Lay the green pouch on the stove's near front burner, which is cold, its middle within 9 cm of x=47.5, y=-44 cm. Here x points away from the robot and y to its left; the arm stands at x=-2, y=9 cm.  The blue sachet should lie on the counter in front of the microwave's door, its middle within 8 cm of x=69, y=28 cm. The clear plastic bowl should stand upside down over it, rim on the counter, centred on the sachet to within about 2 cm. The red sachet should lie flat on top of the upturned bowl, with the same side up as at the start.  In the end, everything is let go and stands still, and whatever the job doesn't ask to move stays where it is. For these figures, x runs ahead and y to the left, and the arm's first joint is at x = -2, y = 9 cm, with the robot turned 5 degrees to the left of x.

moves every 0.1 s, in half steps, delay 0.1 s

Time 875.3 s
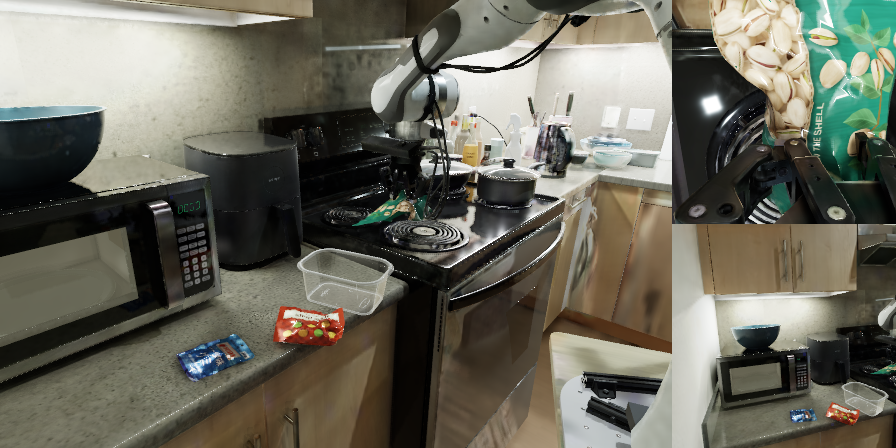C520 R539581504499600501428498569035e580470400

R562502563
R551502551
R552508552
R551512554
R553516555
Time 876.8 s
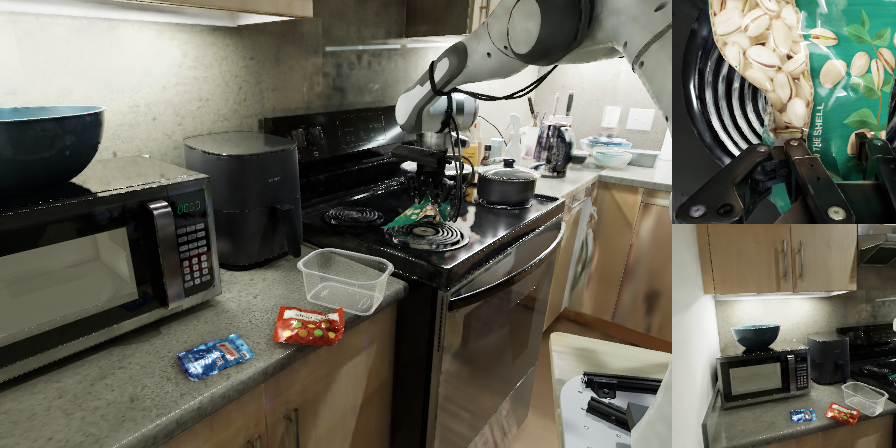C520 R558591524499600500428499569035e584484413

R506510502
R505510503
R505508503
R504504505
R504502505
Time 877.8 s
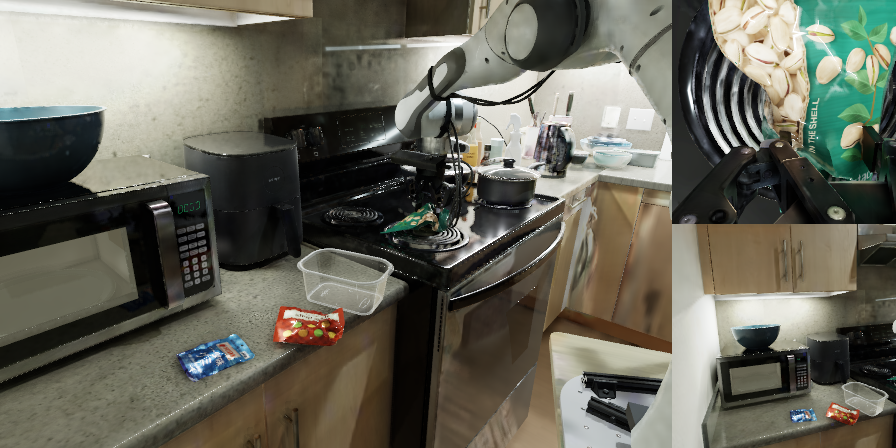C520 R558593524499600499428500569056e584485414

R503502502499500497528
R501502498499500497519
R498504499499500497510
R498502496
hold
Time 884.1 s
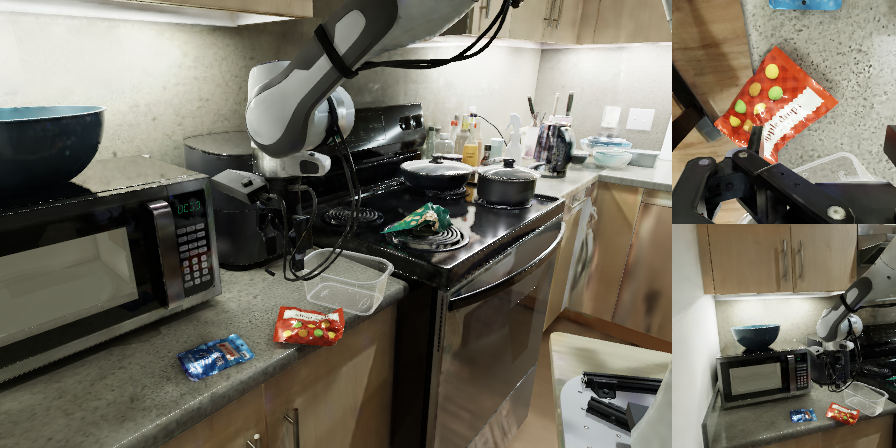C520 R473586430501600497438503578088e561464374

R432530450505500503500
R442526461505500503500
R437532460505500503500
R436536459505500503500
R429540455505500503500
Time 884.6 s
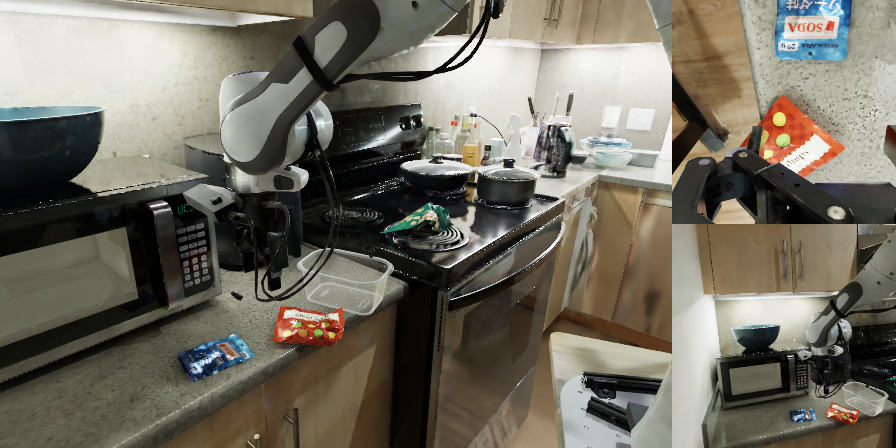C520 R464590420501600497439503579088e556467372

R440536464506500502500
R440542464506500502500
R438548463505500503500
R438552463505500503500
R446544473505500503500
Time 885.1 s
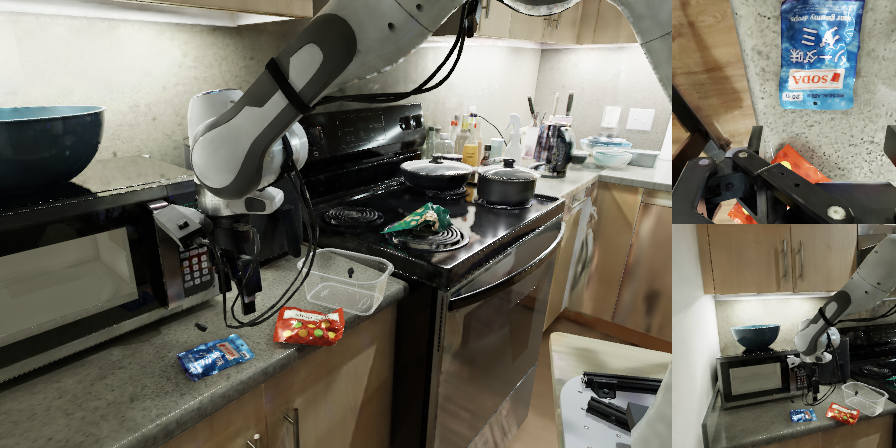C520 R455597411501600497440503580088e549473370

R455546481505498503500
R463546488505498503500
R468544494505498503500
R473540495504500505500
R474534496504500505500
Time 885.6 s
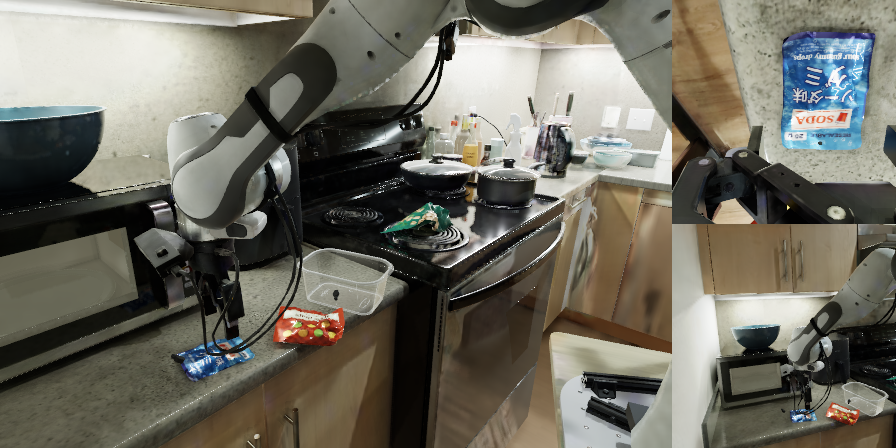C520 R449605407502600498441503580088e544479370

R478528498504498505500
R482524498504498505500
R484524499504498505500
R486524500
R487524501
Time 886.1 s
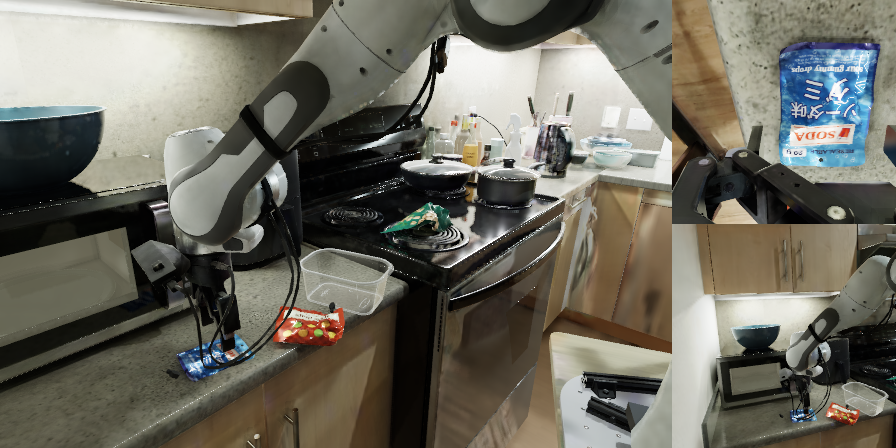C520 R448609406501600498441502581088e542482370

R487520501
R487514501
R487508501
R488504500
R488504500
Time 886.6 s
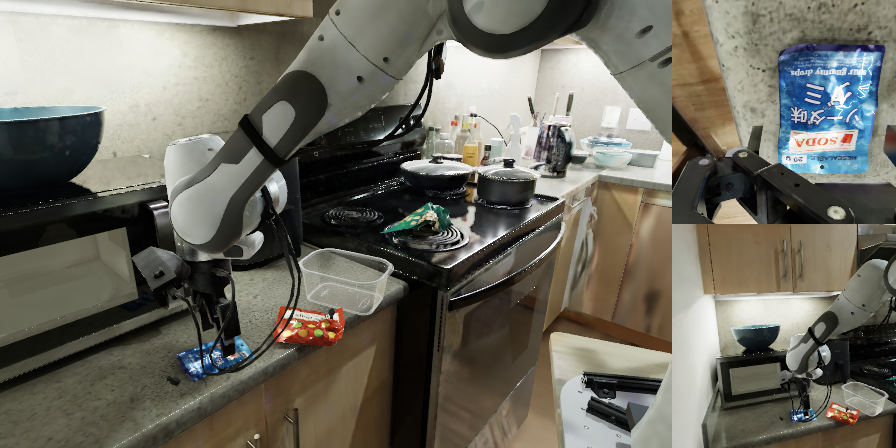C520 R448612406501600498441502581088e541483370

R491504499
R496504500
hold
hold
hold
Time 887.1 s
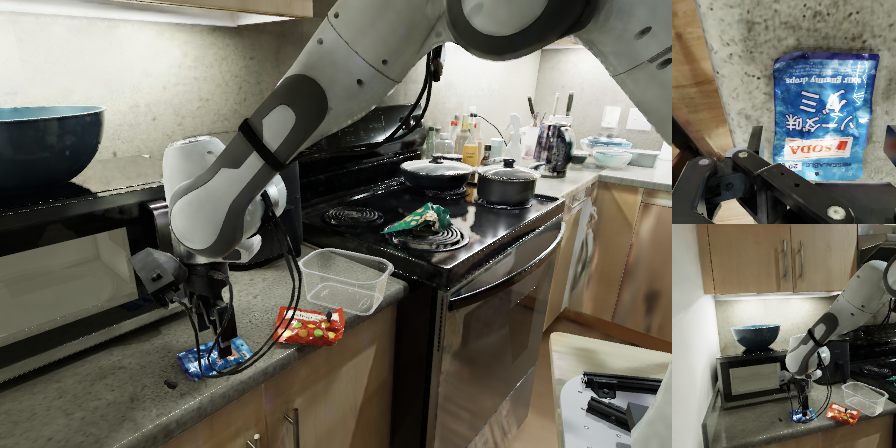C520 R446612406500600500440500580088e541484370

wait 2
R502508501
R501516503
R499528502
R498536503
R496536502
R496532502
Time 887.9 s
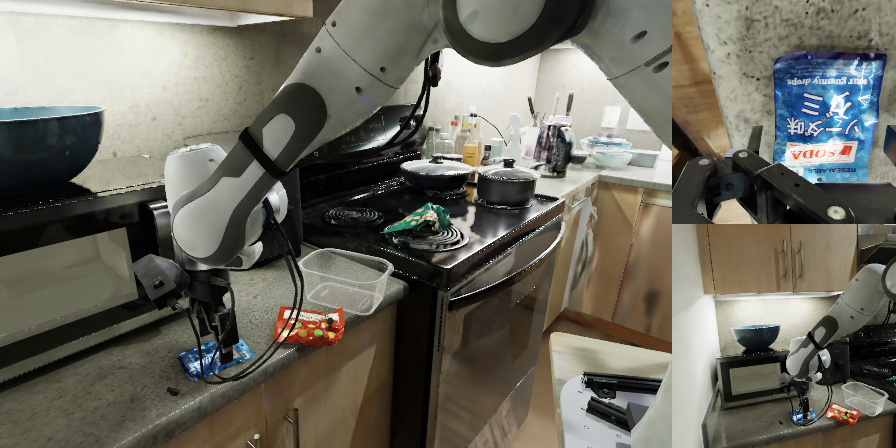C520 R447615406500600500440500580088e540485370

R493524503
R493518503
R493510503
R493506503
R494502501500502500460
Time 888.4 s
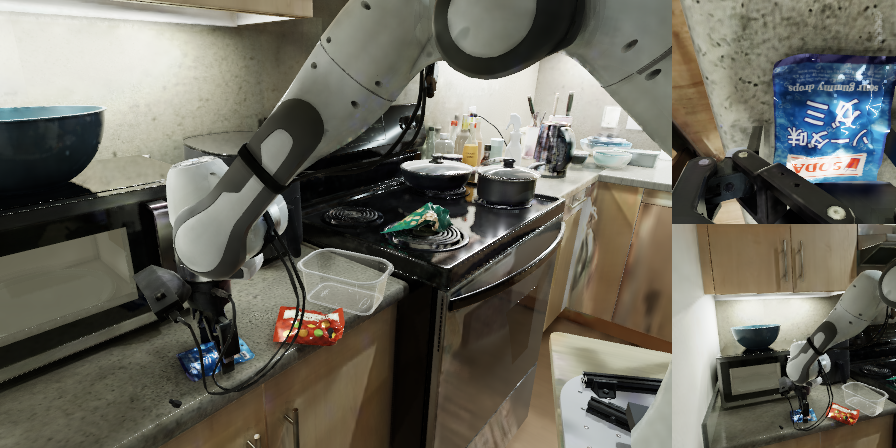C520 R447620406500600500440500580088e538488371

R496498502500502500460
R496496502500502500460
R500490500498500499460
R502486501498500499460
R502484501498500499460
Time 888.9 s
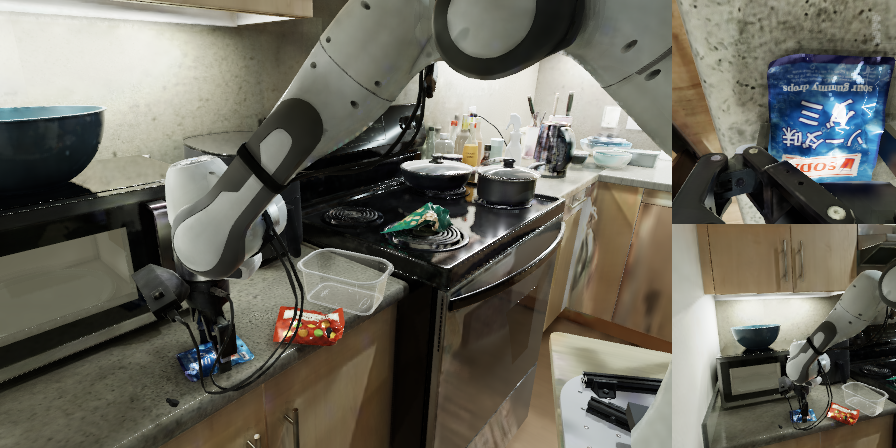C520 R446619406499600500441500580078e538488371

R503482499
R504482500
R506472499
R507462497
R508444498
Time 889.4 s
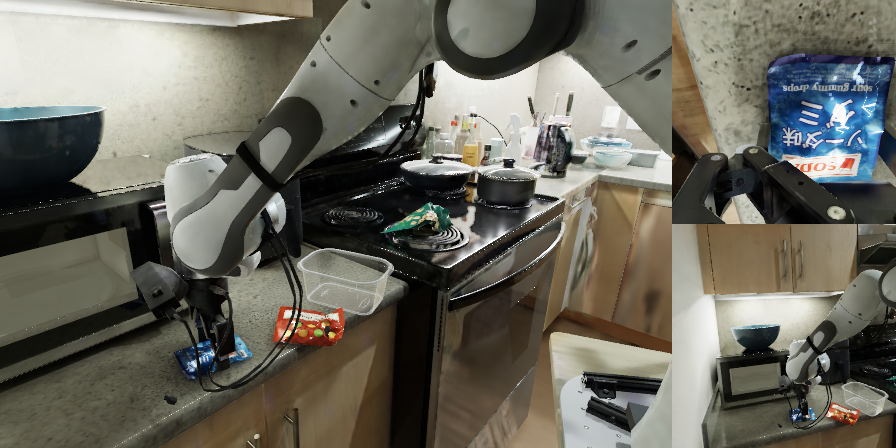C520 R445618407499600500441499580078e539487371

R512430496
R515440495
R516454494
R520472494
R521484492
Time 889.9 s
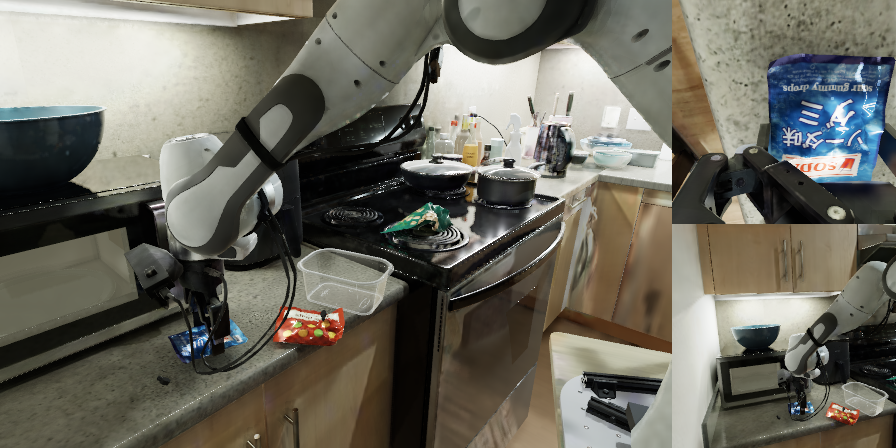C520 R444611407498600501441498581078e540484370

R521490492
R521490492
R518488495
R514488497
R508490498
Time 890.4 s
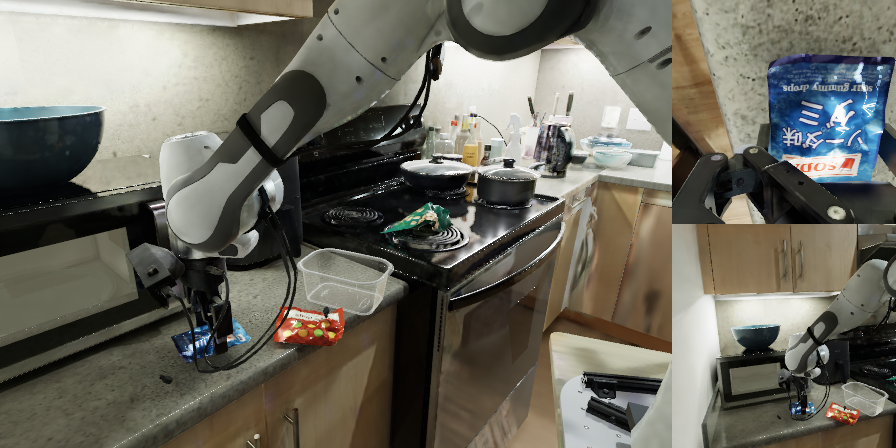C520 R445610407500600500441500581078e541483370

R506494499
hold
hold
R497504501
R497504501
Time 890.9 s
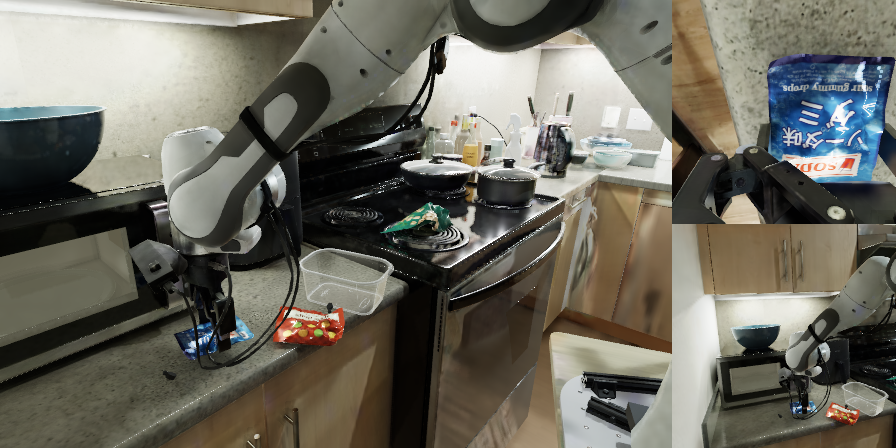C520 R447609406500600500441501581078e542482370

R494502501
R494502501
R494502501
R494502501
R494502501
R494502501
R494502501
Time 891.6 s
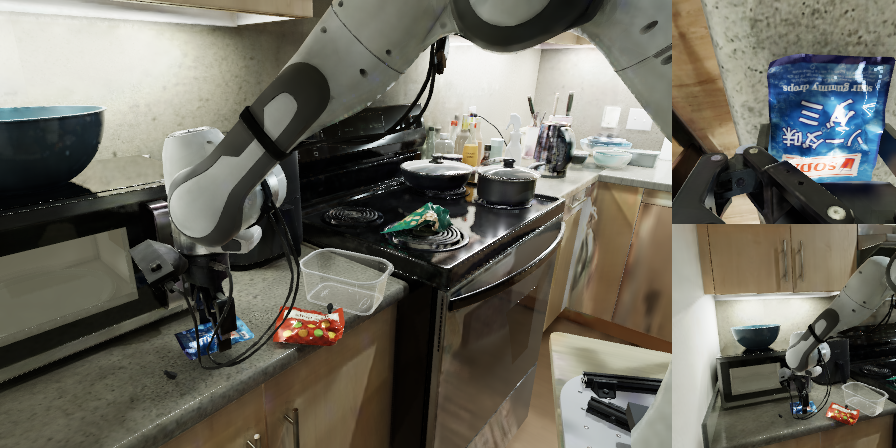C520 R447609406500600499441501580078e542482370

R494502501
R494502501
R494502501
R494502501
R479500489502486501490
R462498478502472501490
R443498464500458500490
R433502456501450498490
R429504455502446497490
R427508459502444497490
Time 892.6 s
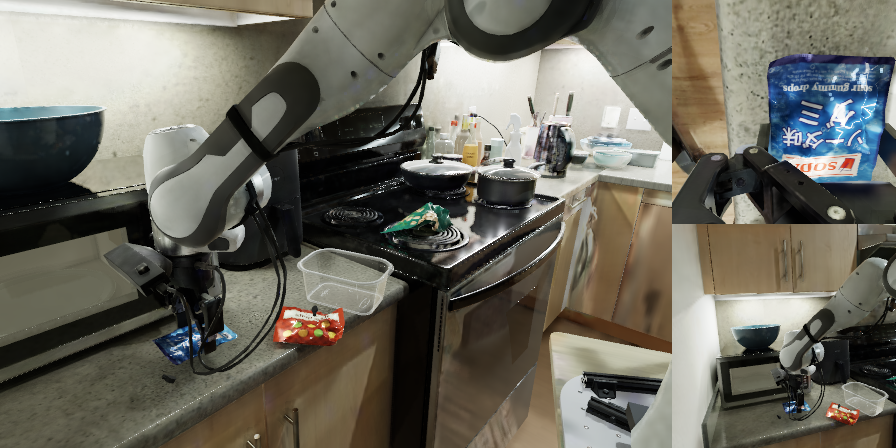C520 R439607401498600499426500567078e540485369

R427510461502442497490
R425512465502442497490
R426516467505442496490
R429520470505446496490
R446520480504460498490
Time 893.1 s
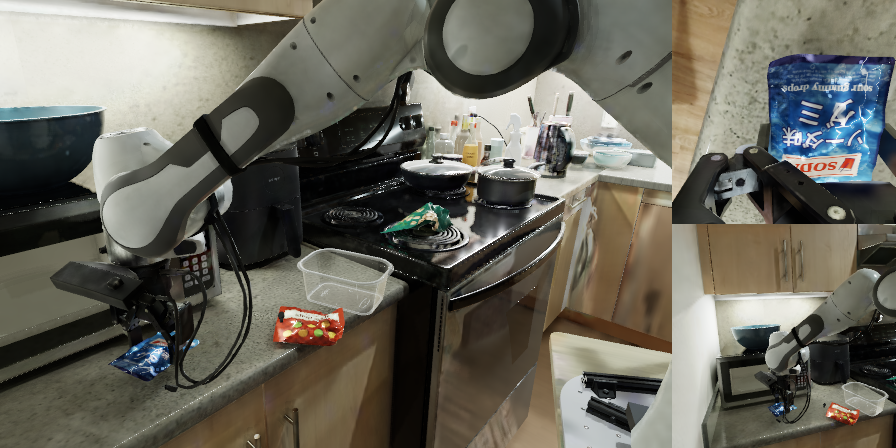C520 R426608392499600498407500536078e534494368

R456528487504468498490
R465532495504472498490
R472532496504474498490
R476530497504478498490
R484522499504486498490
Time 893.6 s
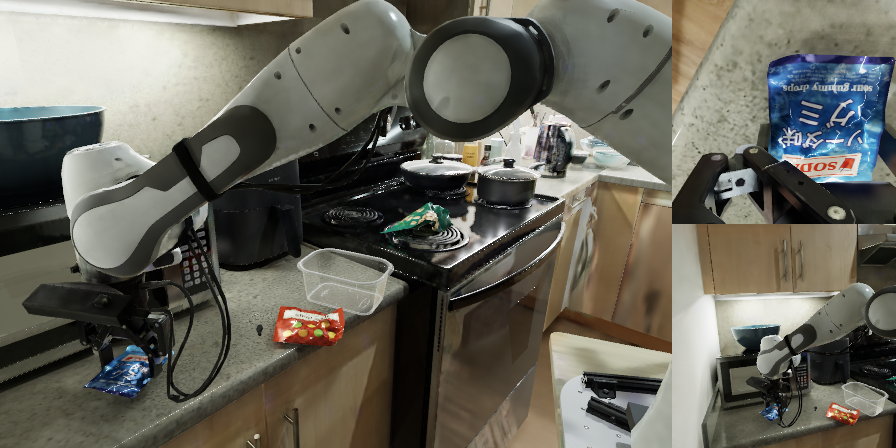C520 R419612387499600498401499516078e531503367

R489520502504492498490
R494518506505496496490
R498518506503498495490
R500520504
R500520504
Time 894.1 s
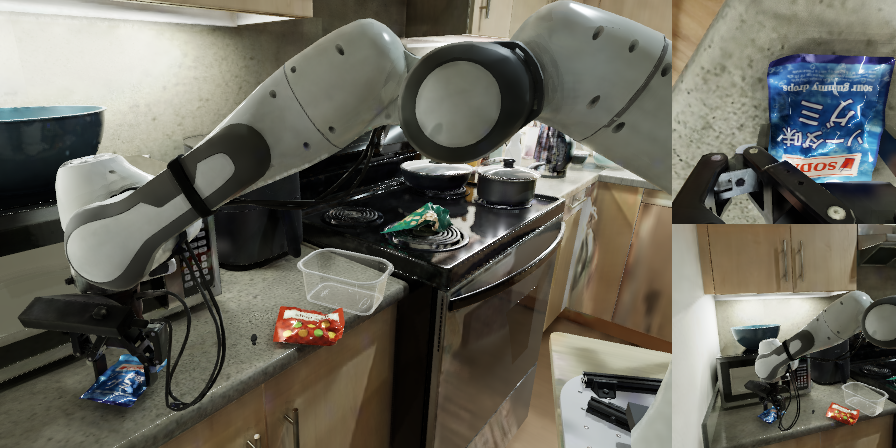C520 R417615387499600498401499512078e529508367

R500518504
R501512506
R501508506
R501504506504498498514
R502502504504498498510
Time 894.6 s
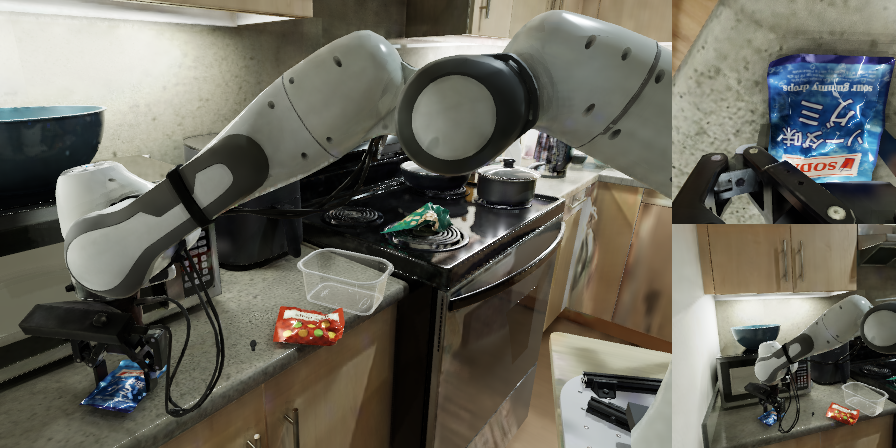C520 R417618387499600498401499512078e529511367

R504502505504498498510
R504502505504500498506
R502502504
hold
hold
